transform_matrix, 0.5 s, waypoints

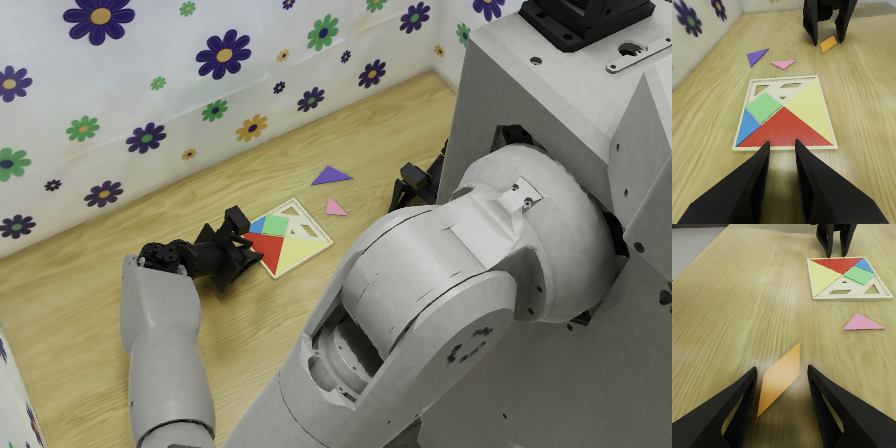R 369 -73 13, -12 78 -61, 99 12 -5, 60. L 460 192 17, 11 -82 -56, -99 -7 -8, 30. Camera -206 431 1068, 50 -31 -81, -53 -85 0
right matrix: -0.033 0.992 -0.123 0.369 0.613 0.118 0.782 -0.073 0.790 -0.050 -0.612 0.013; gripper: 0.060
left matrix: -0.026 -0.994 0.108 0.460 -0.568 -0.075 -0.819 0.192 0.822 -0.083 -0.563 0.017; gripper: 0.030

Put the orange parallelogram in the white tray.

right matrix: -0.036 0.991 -0.127 0.368 0.615 0.122 0.779 -0.072 0.787 -0.050 -0.614 0.011; gripper: 0.039
left matrix: -0.017 -0.994 0.108 0.458 -0.572 -0.079 -0.816 0.193 0.820 -0.075 -0.568 0.015; gripper: 0.031
